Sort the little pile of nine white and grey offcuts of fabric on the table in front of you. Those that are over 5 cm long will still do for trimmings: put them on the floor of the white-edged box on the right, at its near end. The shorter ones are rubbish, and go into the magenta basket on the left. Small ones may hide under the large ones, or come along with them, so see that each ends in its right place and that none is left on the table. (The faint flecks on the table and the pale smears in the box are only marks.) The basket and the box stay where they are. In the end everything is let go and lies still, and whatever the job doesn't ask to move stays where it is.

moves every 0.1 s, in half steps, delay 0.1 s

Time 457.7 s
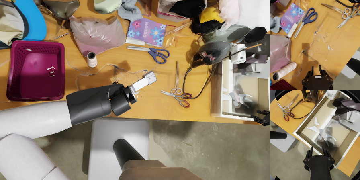C576 R706685239478591536586500551039e675596156 L530700271504597525552519417025e451619234

L600526488474496505500e620470570
L574518495476496505500
L558514497478498504500
L540510497485498504500
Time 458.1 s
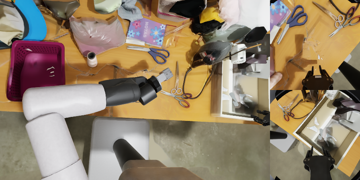C576 R706685239478591536586500551039e675595156 L548705268501600505555504417025e472616247

L533508498493498500500e549468516
L517506500e530468510
L500500507
hold
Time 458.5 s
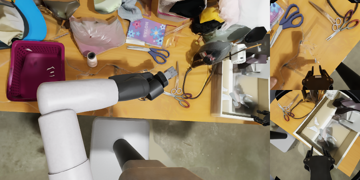C576 R706685239478591536586501551039e675595156 L553706267501600500556499417025e480613250

hold
hold
L504508502
L506514505
L508528507e526496505
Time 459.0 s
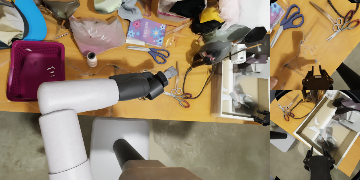C576 R706685239478591536586501551039e675595156 L553707268501600501556500417025e481613250

L510536507498500501500e533496508
L504536512
L503534508
L502530499
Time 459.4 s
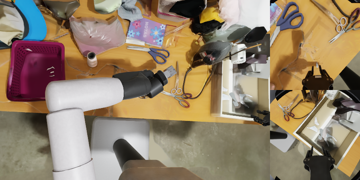C576 R706685239478591536586501551039e675595156 L555713270500600501556500417025e485613251

L502526496e521492504
L500518497e524482505
L496508505
L498506504501500502488
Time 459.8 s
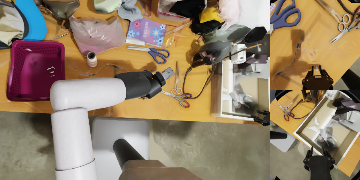C576 R706685239478591536586501551039e675595156 L555717270501600500556499417025e488613251

L500508500500500503488
L500508500500500503479e511492502
L499506498500500500485e508492501
L499502498500502500494
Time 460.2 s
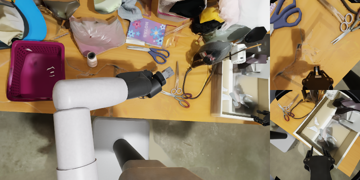C576 R706685239478591536586501551039e675595156 L555718270500600500556500417007e489612251

L499502498500500500494
L499502498498500501494
L499498498
L499496498
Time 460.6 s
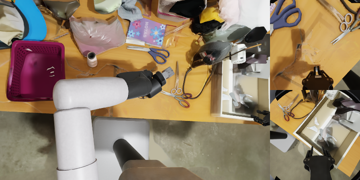C576 R706685239478591536586501551039e675595156 L555718270500600500556500417007e489611252

L499480498
L500464500
L501452504e497452500
L502448506e499448498
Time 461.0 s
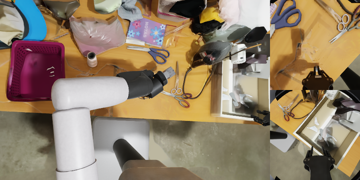C576 R706685239478591536586501551039e675595156 L555714269499600499556499417007e489608252

L500460507
L501476504
L498490501
L500494503
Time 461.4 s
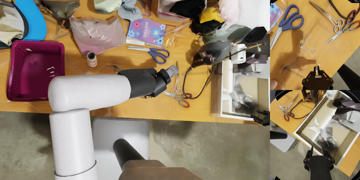C576 R706685239478591536586501551039e675595156 L555708270499600499555500417007e489602251

hold
hold
L486492505503500498494
L473484507506498498494
L451476511515496496494
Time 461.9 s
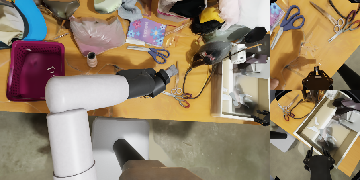C576 R706685239478591536586501551039e675595156 L554707270500600501555501417007e486601251

L437470512523496498494
L406462515525496496494e402462466
L389456518524494495494
L372454523518490491494
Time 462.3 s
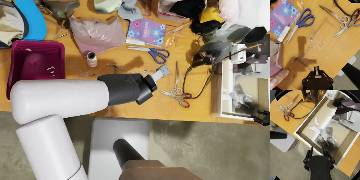C576 R706685239478591536586501551039e675595156 L539700274502599517558512419007e471596245

L371456521513490490494
L367458522510490490494
L367458522509488488494
L367462522506486488494
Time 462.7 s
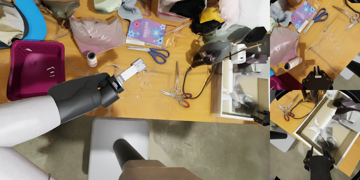C576 R706685239478591536586501551039e675595156 L513692278507596526562517424007e445594228

L366464525507486490494
L364472524507486490494e431548374
L362478525506486488494e447554382
L358490523503486488494
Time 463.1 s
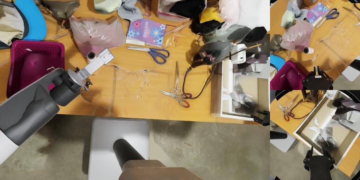C576 R706685239478591536586501551039e675595156 L487685283512594532568516429007e429600205

L358496523502486489494
L359506525494486492494
L359514525490488493494
L380542522482490496494
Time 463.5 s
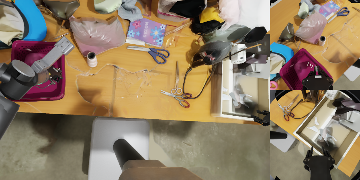C576 R706685239478591536586501551039e675595156 L459686288516594531574509433007e426605193

L399570518476492498494
L432592509483496500494
L448600504492498503494e512522543
L469590495e510530530
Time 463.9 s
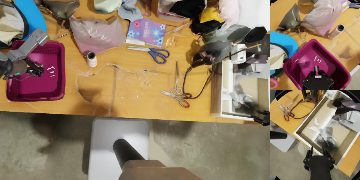C576 R706685239478591536586501551039e675595156 L442699292517596522577501436007e428603202

L481578494
L488556497
L489540498
L493522498500500500515
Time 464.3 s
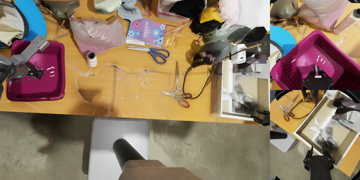C576 R706685239478591536586501551039e675595156 L438712292517596521577500436007e430607207

L498510497500500500515
L499504498499500498512
hold
hold
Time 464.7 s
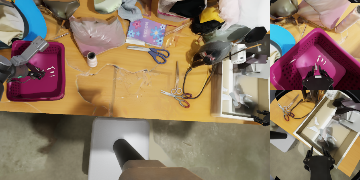C576 R706685239478591536586501551039e675595156 L438713292517596521577500436021e430608208

hold
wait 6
L504482499
L509466498
L516434501506508501500
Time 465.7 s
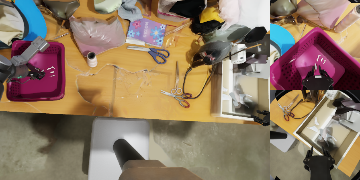C576 R706685239478591536586501551039e675595156 L438712291517597519577499436021e430607207

L520414500508516501500
L534402502517528502500
L546400501524540505500
L566414495522548506500
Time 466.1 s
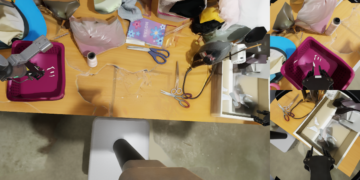C576 R706685239478591536586501551039e675595156 L443697290518596523565506424021e427605199

L580428490516550508500
L590454488510554510500
L592472486508556514500
L592488484505558516500
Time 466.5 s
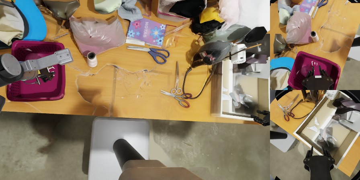C576 R706685239478591536586501551039e675595156 L458686287520595524532517407021e426606193

L595494484504560515500
L590498483502560516500e511498542
L587500483502560519500e513498545
L588506482500560517500
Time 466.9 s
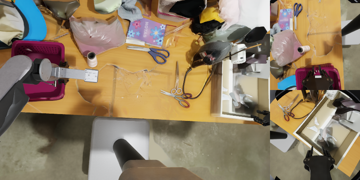C576 R706685239478591536586501551039e675595156 L476685284517597519489521403021e428604200

L588508482503560518500
L584510482503560518500
L584514480502562519500
L581518482503562518500
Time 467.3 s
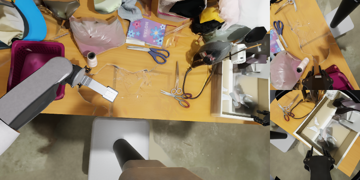C576 R706685239478591536586501551039e675595156 L493687280511598514447518417021e432601212

L583520481503562518500
L581524482505560516500
L583526481504560515500
L584528480504560515500
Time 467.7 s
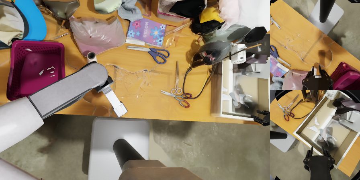C576 R706685239478591536586501551039e675595156 L509691277505599514415511448021e441599225

L586528481504560515500
L587528480500560513500
L588530482498560511500e588488562
L591530482497556510500e595492557
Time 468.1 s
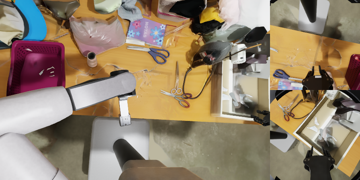C576 R706685239478591536586501551039e675595156 L526697273501599513401503489021e455598238

L592528484497556510500
L591528485492550506500
L588528482487544502500
L575524487486532501500
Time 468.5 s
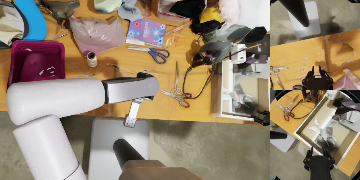C576 R706685239478591536586501551039e675595156 L543702269500600508404498527021e473598247

L564520489487524500500
L548514494492516499500
L538510494497512500500
L520506497
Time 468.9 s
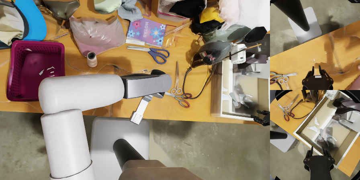C576 R706685239478591536586501551039e675595156 L554706267500600500409500542021e485602251

L509502498
hold
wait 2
L500506500
L499512496500498500500
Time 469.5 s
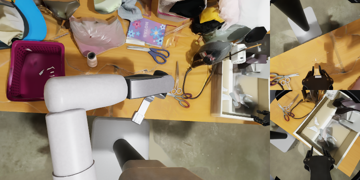C576 R706685239478591536586501551039e675595156 L556707266500600500410500544021e487603251

L496526491500494500500
L493534488500494500500
L494536485498494501500
L494534489
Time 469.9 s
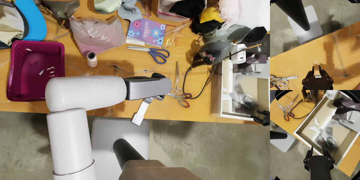C576 R706685239478591536586501551039e675595156 L556712265500600501409500541021e487606251

L496528495
L498522497
L499516498
L499512498
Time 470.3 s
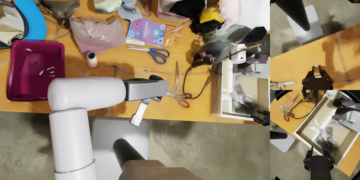C576 R706685239478591536586501551039e675595156 L555716264500600500408500540021e487608251

L499508498
L499506498
L502504499
L502504499
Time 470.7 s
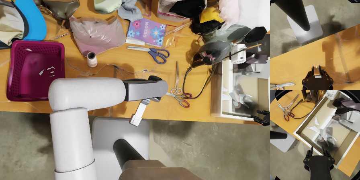C576 R706685239478591536586501551039e675595156 L555718264500600500408500540021e488609251

L500506500
L499504498
L499504498
L499504498
L499504498
L499504498
L499504498
L499504498
L499504498
L499504498
L499504498
L499504498
L499504498
L499506498500500500489
L499508498500500500489
L496508498500500500483
L494504499498500501490
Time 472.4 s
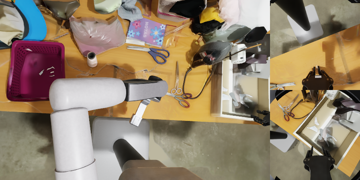C576 R706685239478591536586501551039e675595156 L556718264501600500408501540007e488610251

L497502500
hold
hold
hold
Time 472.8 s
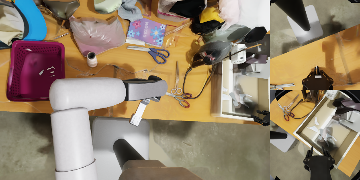C576 R706685239478591536586501551039e675595156 L555719264500600500408501540003e488610251

L500498500
L500494500
L500478500
L500462500
L501450504
L502446506
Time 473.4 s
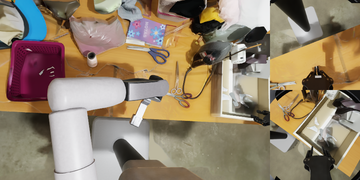C576 R706685239478591536586501551039e675595156 L555715263500600499408500540003e487608251

L502458506
L502472506
L501486502
L502492503
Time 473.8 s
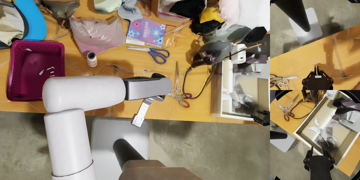C576 R706685239478591536586501551039e675595156 L555709264500600499408500540003e486604251

L501494502
L501494502
L501494502
L502494503
L501496502
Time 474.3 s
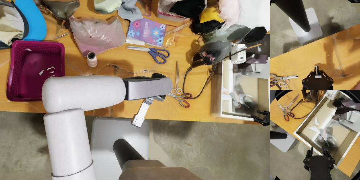C576 R706685239478591536586501551039e675595156 L555708264500600499408500540003e486603251

hold
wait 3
L485494504503494500498
L472486506503490500498
L451478511510482500498
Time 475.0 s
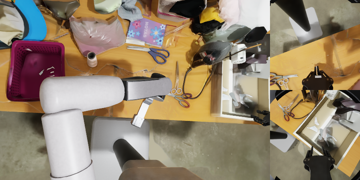C576 R706685239478591536586501551039e675595156 L554707264500600500407500537003e483602250

L436472515519474498498
L415466516518464497498
L403464517512456496498
L399464518508450494498
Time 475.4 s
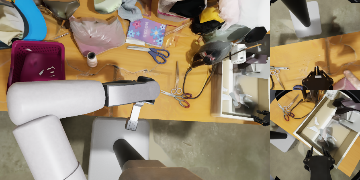C576 R706685239478591536586501551039e675595156 L540701268500599511401499516003e469598245

L402466518504448492498
L404470519500444490498
L407472519499442488498
L409474518498442487498
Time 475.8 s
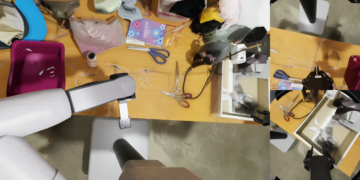C576 R706685239478591536586501551039e675595156 L521694271502599513402504478003e451596234

L409474518496442485498
L412474518495442484498e439502425
L412474518495442484498e448504427
L411478524498442484498
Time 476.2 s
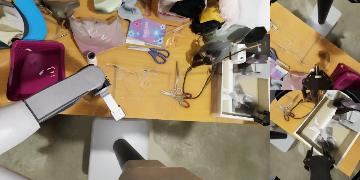C576 R706685239478591536586501551039e675595156 L503689274507599511420513441003e437597220

L410482522498440484498
L407488519495440484498
L407488519497440482498
L407492522498440484498
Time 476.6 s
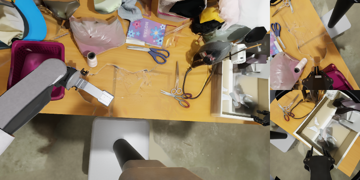C576 R706685239478591536586501551039e675595156 L486686278514598513453518414003e430600206

L407496522497442482498
L404498522497444482498
L400500522498444484498
L400514522495444486498
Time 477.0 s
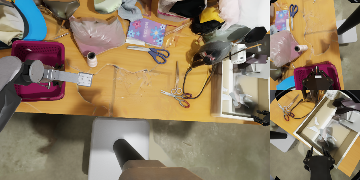C576 R706685239478591536586501551039e675595156 L468685282520596517493519402003e426604196

L401528521492444486498
L411556514487448490498
L420578510484452492498
L444588505479462496498
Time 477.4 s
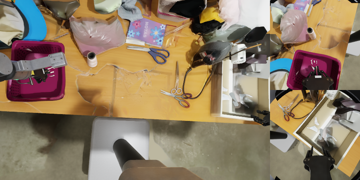C576 R706685239478591536586501551039e675595156 L450691287523595520532512406003e426606195

L460588500476470498498
L474582499483482500498
L476576498491490502498e512526533
L482560496e507526520
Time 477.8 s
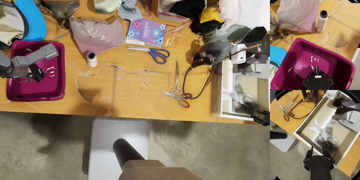C576 R706685239478591536586501551039e675595156 L443706288523596514549501413003e429606205

L488546497
L496524498498500501515
L499510498498500501515
L499504498500500500512
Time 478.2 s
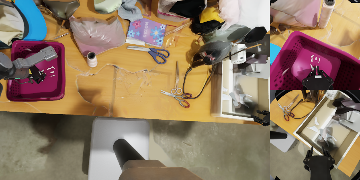C576 R706685239478591536586501551039e675595156 L441713288523597513551500414009e430609208

L499504498
L499504498
L499504498
hold
